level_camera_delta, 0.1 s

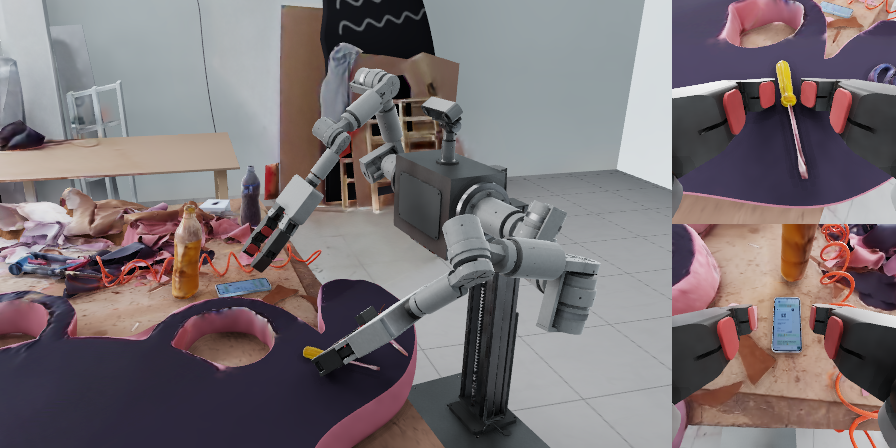R -254 724 1677, -61 76 -23, -35 0 94, 106. L -14 723 1122, -55 68 48, 66 0 75, 21. Base. Head 0 36. Camera 831, 0 34 94, 100 0 0

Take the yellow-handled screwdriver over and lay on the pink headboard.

R490528502503502493501 L499494502501500500543 E500500
